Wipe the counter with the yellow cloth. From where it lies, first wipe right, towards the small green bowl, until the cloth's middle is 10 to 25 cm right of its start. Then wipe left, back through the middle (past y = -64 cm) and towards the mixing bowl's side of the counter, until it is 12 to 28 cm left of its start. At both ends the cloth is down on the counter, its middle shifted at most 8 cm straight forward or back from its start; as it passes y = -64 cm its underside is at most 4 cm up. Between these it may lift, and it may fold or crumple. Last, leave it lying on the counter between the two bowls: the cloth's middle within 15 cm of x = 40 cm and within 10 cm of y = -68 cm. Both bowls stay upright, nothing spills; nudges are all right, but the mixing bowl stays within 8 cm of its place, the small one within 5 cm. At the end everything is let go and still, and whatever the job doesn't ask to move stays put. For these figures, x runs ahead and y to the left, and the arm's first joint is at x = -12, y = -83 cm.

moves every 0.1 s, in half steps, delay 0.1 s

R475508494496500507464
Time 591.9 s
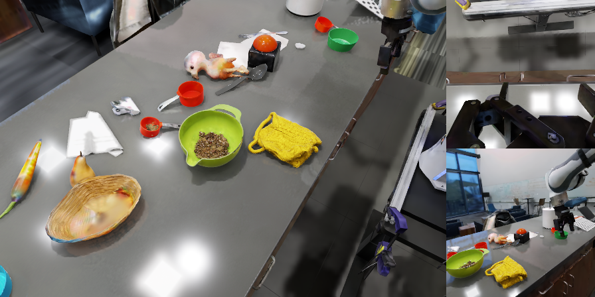C554 R626647431527596492439510421088e696542364

R452514487491500514464
R424522481485502521468
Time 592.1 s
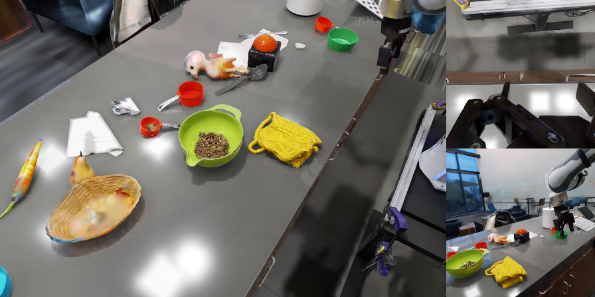C554 R625647431525596491439509422080e695542364

R410528480482502525478
R410528482482500527489
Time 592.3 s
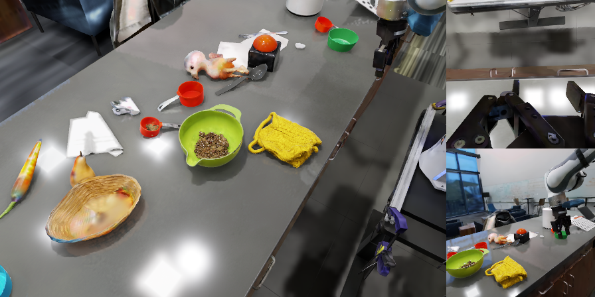C554 R620649429520597488438503422059e694541366

R407528485482500527500
R405528485482500527500
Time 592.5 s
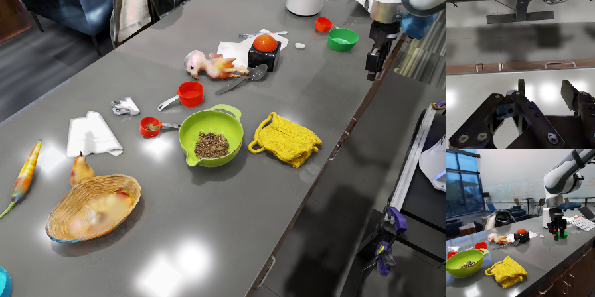C554 R613651427513598484437496422052e693540369

R405526485482500527500
R405528485482500527500
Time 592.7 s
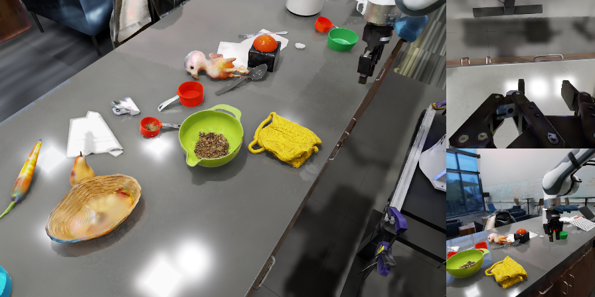C554 R607653425507598480437488423052e690540372

R405530485482500527500
R407532485482498527500
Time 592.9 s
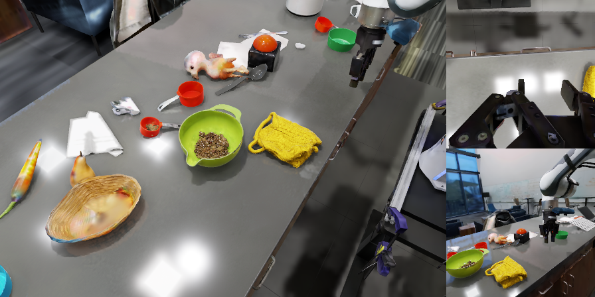C554 R600656423500597475438480424052e687539375

R407536483482498527500
R407538483482500527500
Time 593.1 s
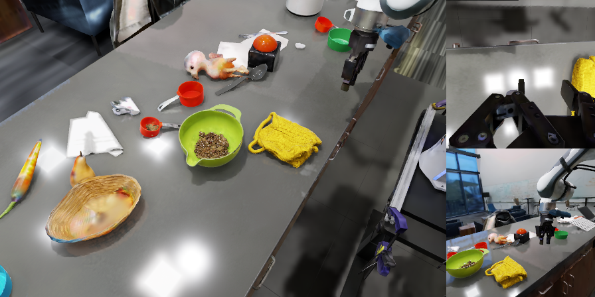C554 R593658420493595471440473425052e684538378

R409538484482500527500
R413542485484500527500
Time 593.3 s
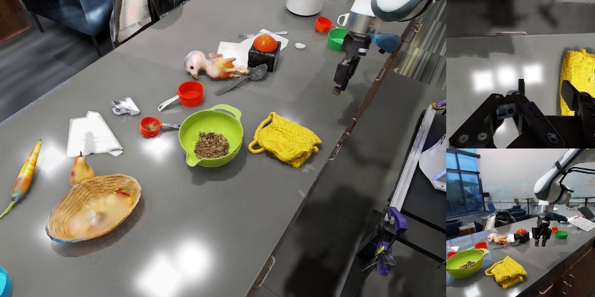C554 R587661418486593466442465427052e680538381

R421542486486500524500
R433540489489500522500
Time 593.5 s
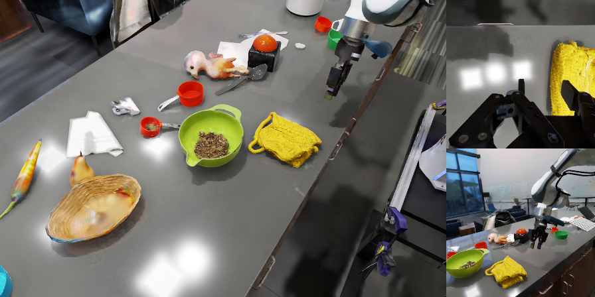C554 R581664416480590462444457429052e676538383

R443534491490498518500
R455524498493498513500
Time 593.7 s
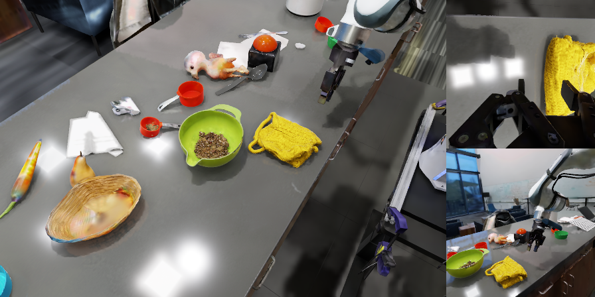C554 R578666414476588459445453430052e672538385

R465522502495500511500
R469518503497500512500
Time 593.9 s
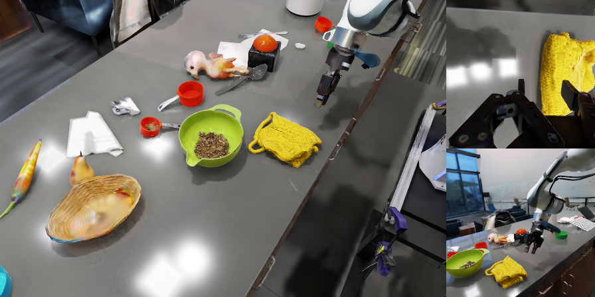C554 R574669413473586456447449432052e668538387

R473518500497500512500
R477516501498500510500
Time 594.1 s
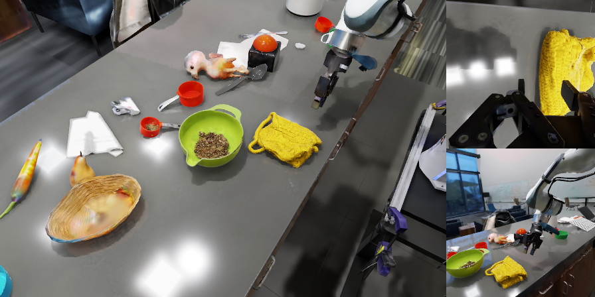C554 R573670412471585455448447433052e666539387

R479516501498500508500
R479516501498500508500
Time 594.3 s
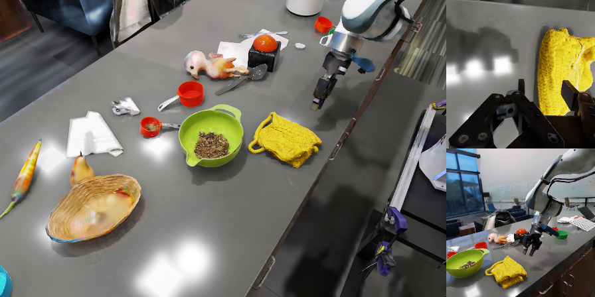C554 R572671411470584454449445433052e664539388

R479516503498500508500
R481512504498500508500
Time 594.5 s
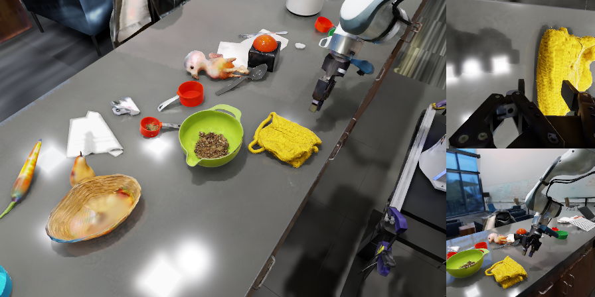C554 R571672411469583454450444434052e664539388

R484508507501500506500
R488504510
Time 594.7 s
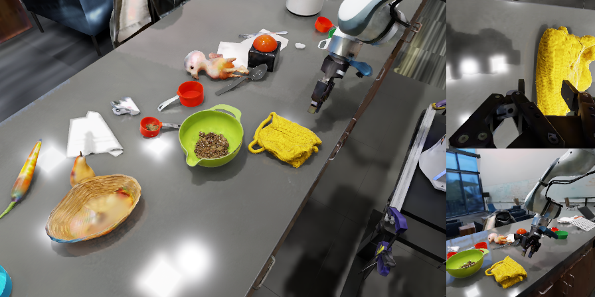C554 R570673410468582453451443434052e662539389

R488502510
R490500510
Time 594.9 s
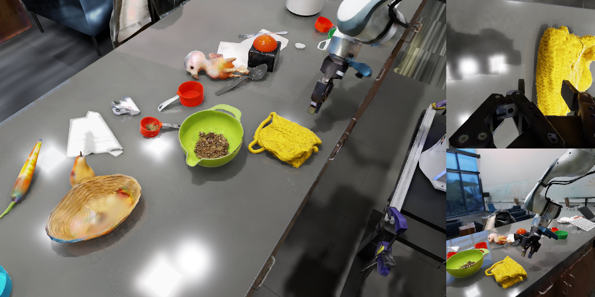C554 R570674410468582453451443434052e662539389

R490500510
R492502508
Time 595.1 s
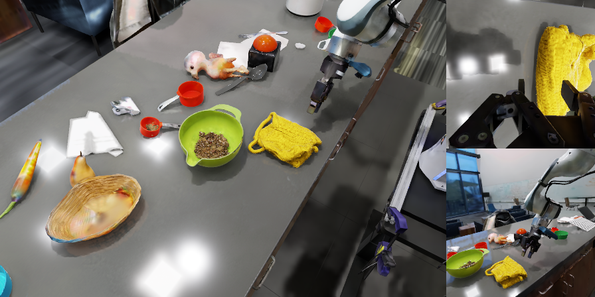C554 R569674410467582453451443434052e661539389

R495502505
R497502503
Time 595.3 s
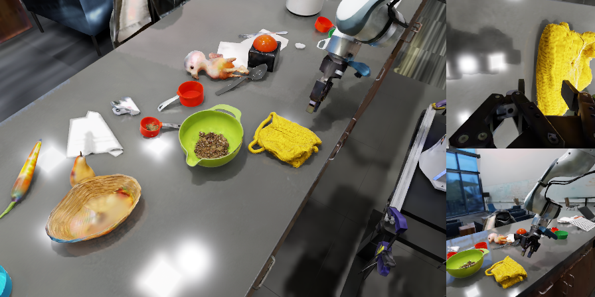C554 R569674411466582453452443434052e661540389

hold
hold
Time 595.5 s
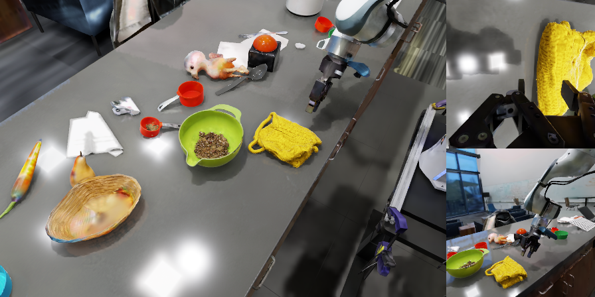C554 R569674411466582454452443434052e661540389

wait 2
R498504498
R497510497
R497512497
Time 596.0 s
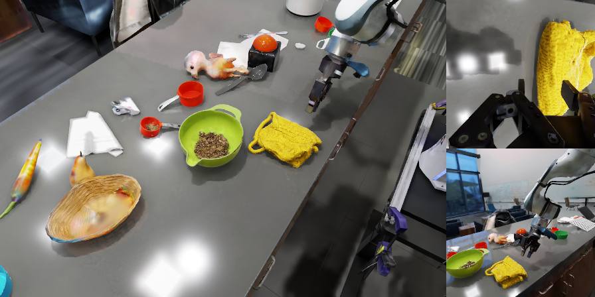C554 R568674411466582454452442434052e660540389

R494516499
R492518498
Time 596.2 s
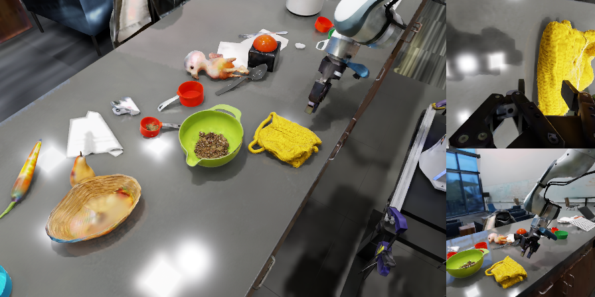C554 R568675411466582454452442434052e660540390

R492518500
R492518498
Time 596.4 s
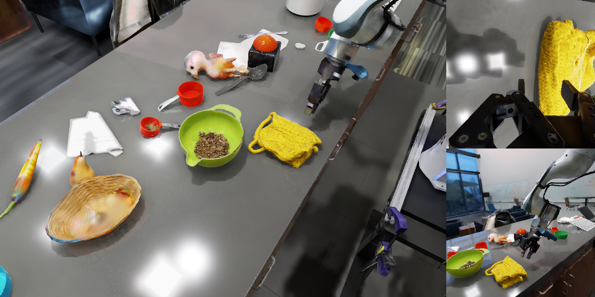C554 R568676411466582454452442434052e658540390

R492518498
R492516498
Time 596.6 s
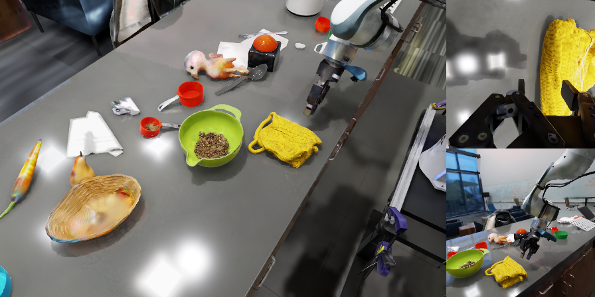C554 R567677411466582454452442434052e657541390

R492518498
R490518498
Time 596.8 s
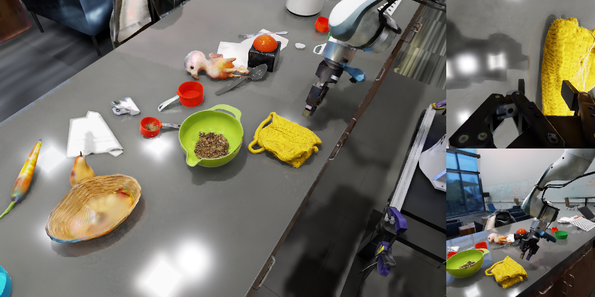C554 R567678411466582454452442434052e656541391

R490516498
R491516494
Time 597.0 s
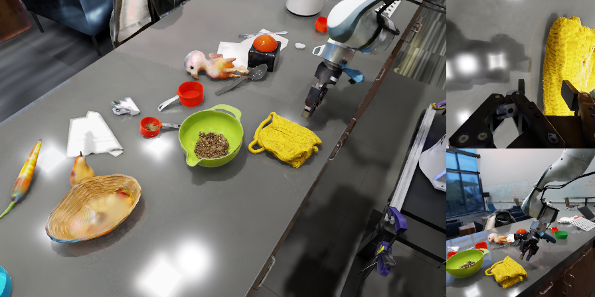C554 R566680411466582454452442434052e654541391

R492516492
R492516490
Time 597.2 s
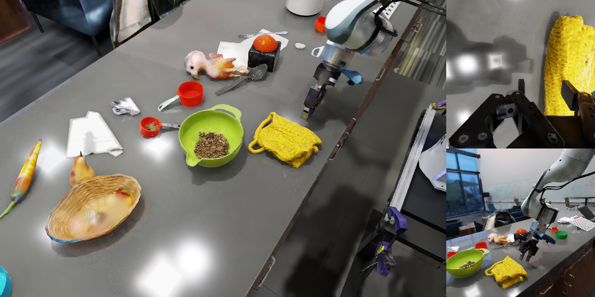C554 R566681411466582454452442434052e653542391

R492514490
R492514490
